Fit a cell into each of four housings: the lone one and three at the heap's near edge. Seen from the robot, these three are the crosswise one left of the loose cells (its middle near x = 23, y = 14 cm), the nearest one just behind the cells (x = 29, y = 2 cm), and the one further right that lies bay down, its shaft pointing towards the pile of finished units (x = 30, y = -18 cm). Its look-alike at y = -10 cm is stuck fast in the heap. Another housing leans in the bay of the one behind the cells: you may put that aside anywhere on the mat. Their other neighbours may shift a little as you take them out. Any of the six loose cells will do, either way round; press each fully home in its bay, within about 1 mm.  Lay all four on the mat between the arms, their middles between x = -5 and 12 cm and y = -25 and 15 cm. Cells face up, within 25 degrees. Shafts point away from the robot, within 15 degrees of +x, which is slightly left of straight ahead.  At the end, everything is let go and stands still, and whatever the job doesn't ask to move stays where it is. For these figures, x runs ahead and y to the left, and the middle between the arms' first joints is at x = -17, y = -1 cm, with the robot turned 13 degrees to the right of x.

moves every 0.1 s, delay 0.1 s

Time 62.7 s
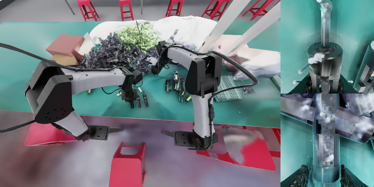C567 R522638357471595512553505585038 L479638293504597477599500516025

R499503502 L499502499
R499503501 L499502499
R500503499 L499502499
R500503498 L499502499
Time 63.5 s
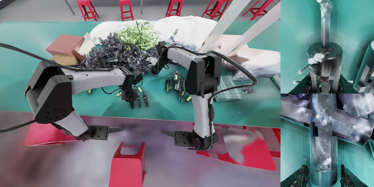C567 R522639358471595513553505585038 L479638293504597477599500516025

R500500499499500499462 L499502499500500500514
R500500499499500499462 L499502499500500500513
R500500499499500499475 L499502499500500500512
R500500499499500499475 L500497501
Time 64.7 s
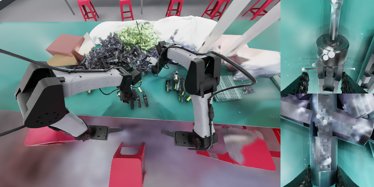C567 R522639357471595512554505584026 L477633292508598481599495516052

R488445492517492509490 L497466510509491478518
R480442495523487513490 L497469512508489475500
R472443495527482516490 L500470512508489471500
R466445494529479518490 L504468513509490469500
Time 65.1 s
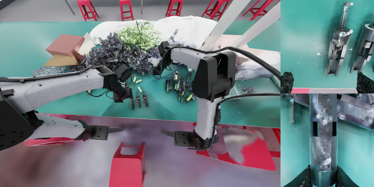C567 R523634351468593516551503586026 L472626293523597490595480525070

R463445494530477519490 L505466513509491468500
R462445494531477519490 L507464515510492467500
R463443495532477520490 L507462515511492467500
R463441494532476520490 L506461515512493467500
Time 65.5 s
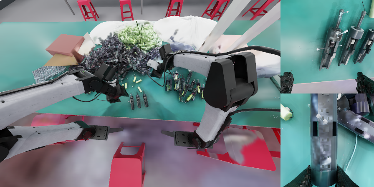C567 R517630345454586524536493593026 L468620294546589499583457535070

R463440493532476520490 L506459515512493467500
R463439492533476520490 L505458515512493467500
R464439489533476520490 L505457515512493466500
R464439487532475521490 L504455515513493466500
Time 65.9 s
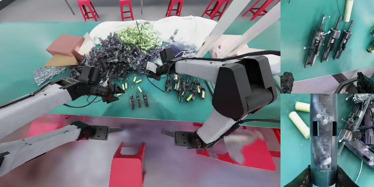C567 R508624340438573529519478596026 L464613297568572513563434541070

R465438486532475521490 L503453515514493466500
R466438484533475521490 L502450514515494467500
R467438481533475520490 L500449514515494467500
R467437479533475520490 L499448514516495467500
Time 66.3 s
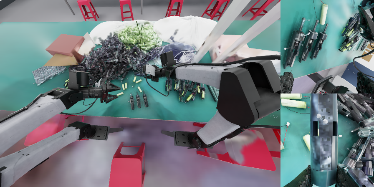C567 R502620336426561528507465593026 L462608299580554526541419543070

R467436478533475521490 L497447513516495468500
R469436477533476521490 L496445512517495468500
R471437475533476521490 L496443511519495469500
R472437474533476521490 L496441509520496470500
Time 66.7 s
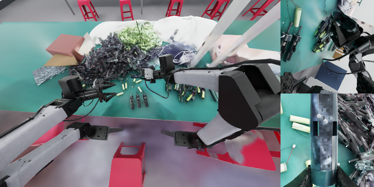C567 R493614331413544522495447585026 L459601303587527541508410542070

R473438472533475521490 L502443506519500476500
R474440471532475520490 L508446505518504481500
R475444469532475519490 L512455501516507487500
R477450467530476519490 L514464498514509492500
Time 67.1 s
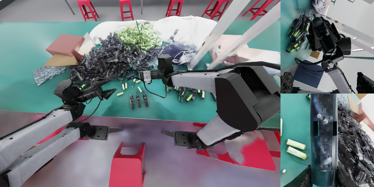C567 R486605326405529514489431572026 L458594306588509546490408537070

R478455467529476518490 L512471494513508496500
R481462469527478517490 L509475494512507497500
R486470474522482514490 L506477496511505498500
R489471478521484512490 L505478496510505498500
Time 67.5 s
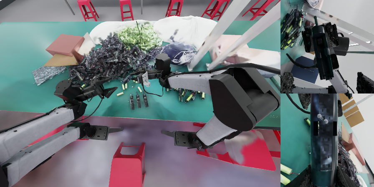C567 R479598320401515500487417555026 L460591306590504544487407535070

R491470480519486511490 L505480496510505499500
R491470482518487511490 L505480496510505499500
R492471484517488511490 L504481497509504499500
R493472485517489510490 L503483499508503499500
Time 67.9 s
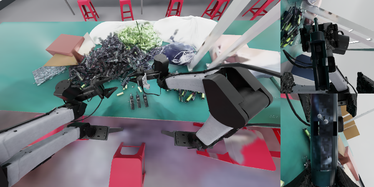C567 R477596316401510491487412546026 L461590305591502542487406533070

R495475488514492508490 L501487500506501499500
R495474488514492508490 L500493500504500500500
R495475487514492508490 L500497500
R495477488514492508490
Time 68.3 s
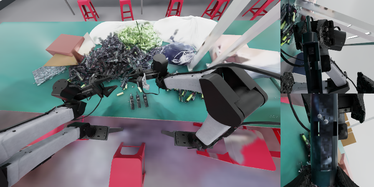C567 R475593314401506487489409540026 L462586305592499540487405528070

R497479489512493507490
R498481491511494506490
R499481492510495506490 L499502501
R499481493509496505490 L499502501
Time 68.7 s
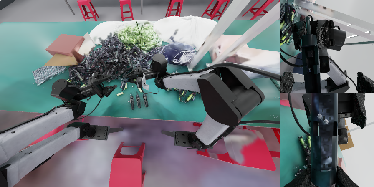C567 R474593313401505483489408537026 L462585305592498540487404526070

R499482493509496505490 L499503501
R500484494507497504490 L499503501
R500486495506498503490 L499503501
R501489497504499502490 L499502501
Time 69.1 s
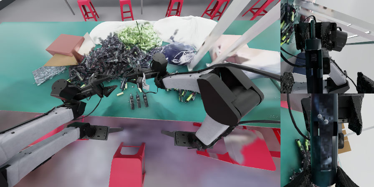C567 R474591312402503481491406532026 L462586305592499540487404527070

R501491498503500502490 L499502501
R501491499
R501492499
R501493499
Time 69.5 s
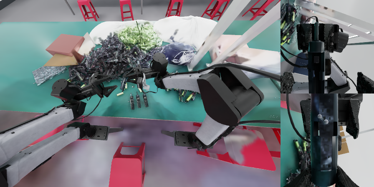C567 R474589312402502480492405529026 L462586305592499540487405527070

R501495500
hold
hold
R500503501
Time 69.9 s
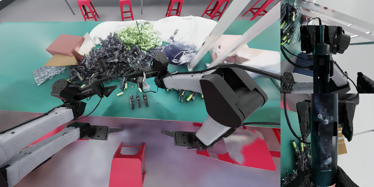C567 R474588311402502480493404528026 L462586305592499540487404527070

R500503501
R500503501
R500502501
R500502501
R500502501
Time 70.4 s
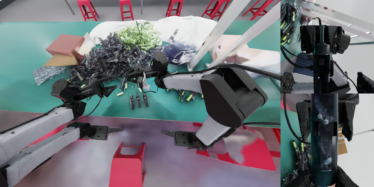C567 R474588311402502480493404528026 L462586305592499540487404527070

R500502501
R500502500
R500502500 L504501500500502500500
R500502500 L507501500500503500500
R500502500 L516503499500507501500
R500502500 L523502499501510501500
R500502500 L519498500502508501500
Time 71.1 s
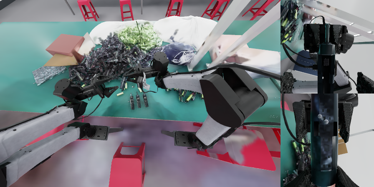C567 R474588311402502480493404529026 L466588304594501534490405531070

R500502500 L516494501504507501500
R500502500 L515493500504506500500
R500502500 L517494500503507500500
R500502500 L513497500502505500500
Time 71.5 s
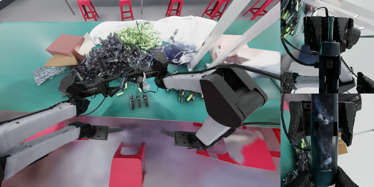C567 R474588311402502480493404529026 L470587304596501528492405530070

R500502500 L510495501503504500500
R500502500 L509494501503503500500
R500502500 L511494501503504500500
L511495501502504500500
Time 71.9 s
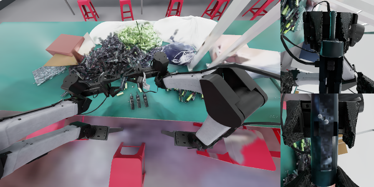C567 R474588311402502480493404529026 L473587303597501524494405529070

R500502500 L510496501501504500500
L509497501501503499500
L507498501
L505498502
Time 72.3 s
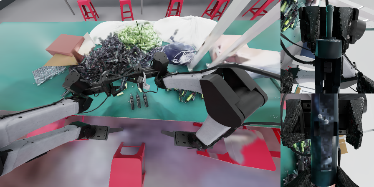C567 R474588311402502480493404529026 L475587303598501521495405529070

L503496502
L503496502
L503496502
L503496502
L502496502
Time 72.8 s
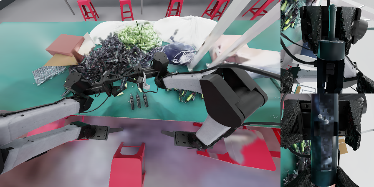C567 R474588311402502480493404529026 L476587303598501521495404529070

L502496501
L501498500
hold
hold
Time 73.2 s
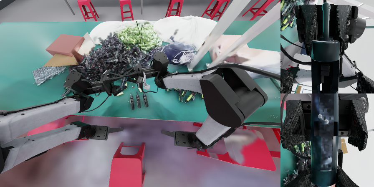C567 R474588311402502480493404529026 L476585303598500520494404528070

hold
L500501500499500501460
L500501500499500501460
L500501500499500501460
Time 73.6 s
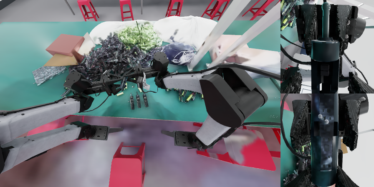C567 R474588311402502480493404529026 L476585303598500520494404528031

L500502500499500501469
L500501500500500500475
L500501500500500500475
L500501500500500500475
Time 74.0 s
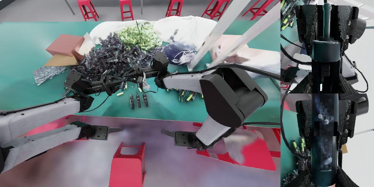C567 R474588311402502480493404529026 L476585303598500520494404528025

R500501500500500499521
R500501500500500499521
R500501500499500499519
hold
hold
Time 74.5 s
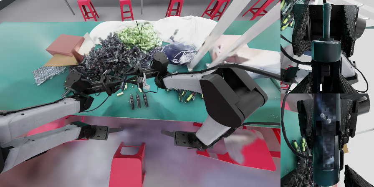C567 R474588311402502480492405529045 L476585303598500520494404528025

hold
R504498501501501500500 L496501500500499500490
R507498502501502501500 L491501501500497500490
R517497504500505500500 L483503502500493501490
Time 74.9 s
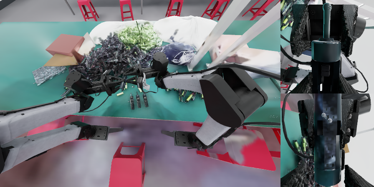C567 R474589311402503480491405530046 L476585303598500520494404529025

R524496504500507501500 L476505502500491502490
R532491505497512501500 L475509499502491507490
R535488507494516502500 L480512497504493513490
R533483505491519504500 L489521492502496520490
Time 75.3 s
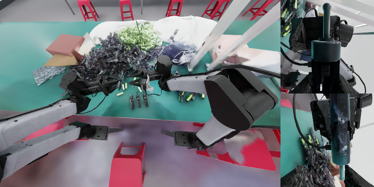C567 R480592310401505486490407537046 L471586304596503527495404527025

R531480505490520505500 L493527493501498525490
R531480506488522505500 L494530494501498528490
R532479508487523505500 L494534492500499530490
R533479509487524505500 L496536488500501531490
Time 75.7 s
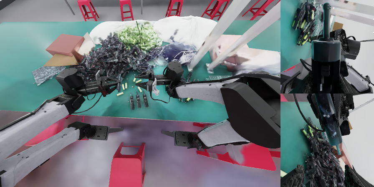C567 R490593309400505504498414552046 L469590304593522531515404523025

R533481510487524505500 L495534487500501531490
R533483510486524505500 L494530488502501531490
R534487509485524505500 L493528488503500531490
R534491509483524504500 L492527490503500531490
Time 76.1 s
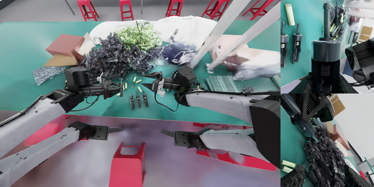C567 R499590309403505524511422562046 L470599301583548529543412521025

R535494508481524503500 L490525491504500530490
R535495509480524503500 L489524494504499530490
R536498508479524503500 L489524495504499530490
R537501507479524503500 L489525496503498531490
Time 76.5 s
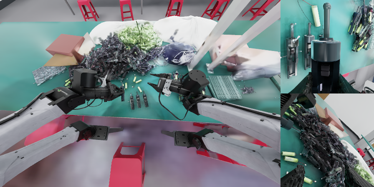C567 R510587309411509545529434570046 L470607297565570529569430515025

R537504506478524502500 L488525497503498531490
R537505506478524502500 L487523497504497531490
R538506505478525502500 L486522498505497531490
R538508505477525502500 L485521498505497531490
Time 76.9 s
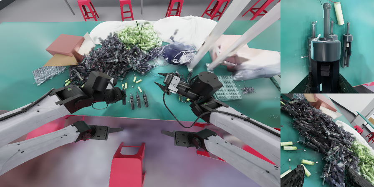C567 R518586309421517559543446573046 L470614294546584529585449511025

R538508504477525503500 L484521499505496530490
R538505504478524503500 L484520499505495530490
R538499505480524503500 L483519499505494530490
R538493506482524503500 L483519499504494529490
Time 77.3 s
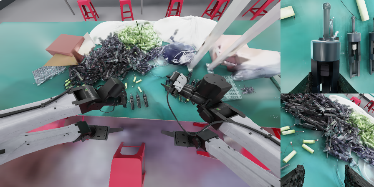C567 R530591308437534570560465572046 L470622292519593533598478505025

R537489505483524503500 L482519500504493528490
R537490503483524503500 L482520500502492524490
R537491502483525503500 L482521501500492521490
R537491501484525503500 L482517501499492516490
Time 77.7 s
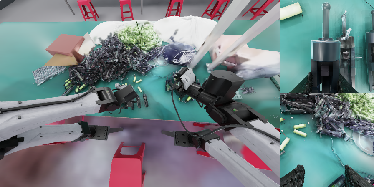C567 R538591308450546574573476564046 L470628291500594534600498507025

R537491501484525503500 L483513500499493513490
R538490501484524503500 L485505499500495509490
R538490501484524503500 L487501499501496507490
R536492501484524503500 L487499499501496506490
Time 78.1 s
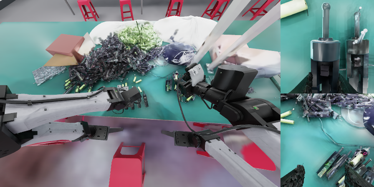C567 R549590308467559573586487549046 L469633292492594533599505510025

R532495500485522503500 L487499499501497506490
R526496500489518502500 L487499498500497506490
R523494500491515502500 L487499498500497506490
R519493502493513502500 L488499498500497505490
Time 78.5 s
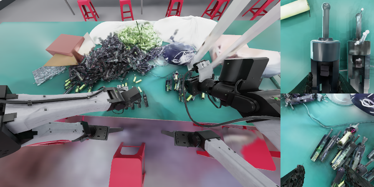C567 R557591306479571567594495534046 L468633292490594533599506511025

R518490504495512502500 L491500499500498504490
R515489505497511501500 L494500499500499503490
R514489505498510501500 L497500499
R514489505498510501500
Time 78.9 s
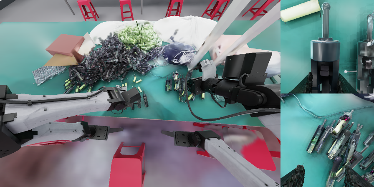C567 R561592305485577562597498526046 L466632292485593533599511513025

R515489506498510501500
R513489506499509501500
R509489506501507501500
R507489506503505501500
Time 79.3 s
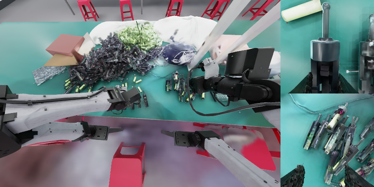C567 R564592305488580559598500520046 L465632292485593533598511513025

R506488507504504501500
R505488508504504501500
R504487508504504501500
R504487509505504501500
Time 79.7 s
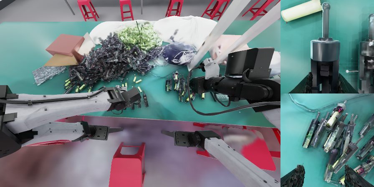C567 R564592305489580558598500519046 L466632292485593533598511513025

R504489508504503500500
R503493506503502500500
R502495505
R501497504
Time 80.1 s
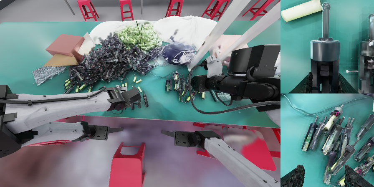C567 R565590306490579560599500516046 L466632292485593533598511513025

R500497504
R500497504
R500497504
R499498503
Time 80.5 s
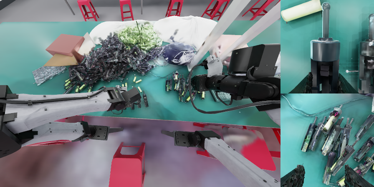C567 R565589306490579560599500516046 L466632292485593533598511513025

R499498502
hold
hold
hold
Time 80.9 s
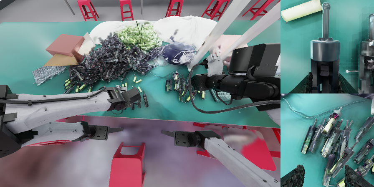C567 R566589307490578561599500516046 L466632292485593533598511513025

hold
L501503500499500500490
L501506500499499501490
L501509501498499502490
L502510501498498502490
L502509501498498502490
L502508501499497502490
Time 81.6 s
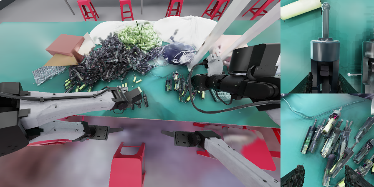C567 R566589307490578561599500516046 L466635292482593531598515513025

L502508501499497501490
L501509501499497502490
L500506500
L500503500
